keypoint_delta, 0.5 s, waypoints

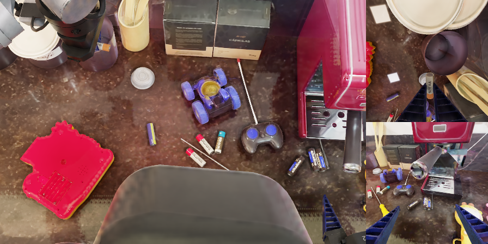R 313 807 155, -21 28 94, 98 1 21, 103. L -175 782 453, -2 98 20, 23 -19 95, 13. Camera 931, 0 94 34, 100 0 0

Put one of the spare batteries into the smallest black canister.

L481511549488499497501496522
